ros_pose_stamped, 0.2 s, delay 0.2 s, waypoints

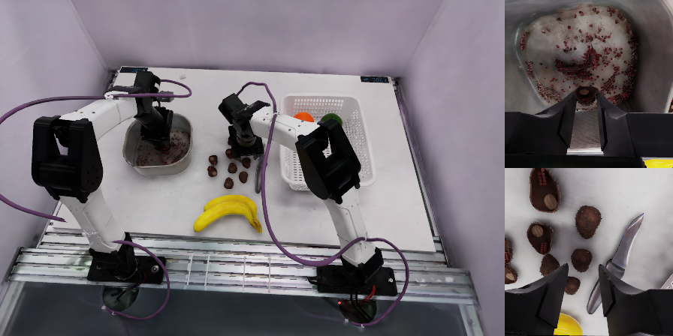R 361 3 31, 35 8 -93, 23 -97 0, 42. L 379 272 66, 33 -2 -94, -5 -100 0, 30. Camera -164 -49 821, 52 3 -85, 5 -100 -1
right_pose: {position: {x: 0.3611, y: 0.0027, z: 0.0308}, orientation: {x: -0.976, y: -0.116, z: -0.181, w: 0.022}}
right_gripper: {position: 0.0422}
left_pose: {position: {x: 0.3789, y: 0.2717, z: 0.0655}, orientation: {x: 0.986, y: -0.025, z: 0.167, w: 0.004}}
left_gripper: {position: 0.0297}

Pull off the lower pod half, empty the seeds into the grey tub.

right_pose: {position: {x: 0.3457, y: -0.0102, z: 0.1032}, orientation: {x: -0.972, y: -0.123, z: -0.201, w: 0.022}}
right_gripper: {position: 0.0428}
left_pose: {position: {x: 0.3543, y: 0.2747, z: 0.0625}, orientation: {x: 0.997, y: -0.031, z: 0.075, w: -0.001}}
left_gripper: {position: 0.0255}
